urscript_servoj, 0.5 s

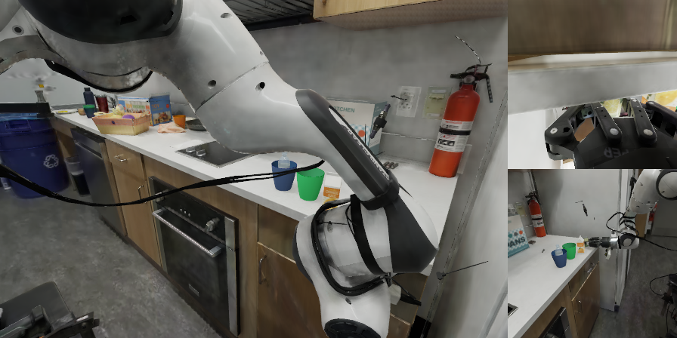R joints -7 51 -27 -105 144 98 -146, 739 -256 231, 97 24 1, -24 97 2, 41. Camera 162 -385 537, 71 61 -37, 65 -76 0
servoj([-0.1224, 0.8857, -0.4766, -1.8353, 2.5108, 1.7129, -2.5569])
rq_move(137)

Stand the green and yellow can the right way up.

servoj([-0.1113, 0.9014, -0.4888, -1.8249, 2.5224, 1.7082, -2.5667])
rq_move(254)
